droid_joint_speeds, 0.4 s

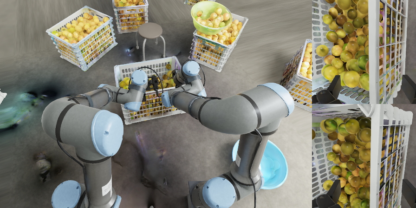R joints -68 -112 -111 -22 90 98, 648 -180 392, 38 16 -91, -89 -19 -41, 87. L joints -106 -114 -108 -24 96 63, 603 23 387, 41 0 -91, -90 -19 -40, 88. Camera -92 -36 1331, 54 -2 -84, -2 -100 1

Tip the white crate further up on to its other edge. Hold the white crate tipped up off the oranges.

[-0.01, -0.05, 0.07, -0.10, 0.03, 0.00, 0.43, 0.02, -0.05, 0.09, -0.15, -0.06, 0.00, 0.43]
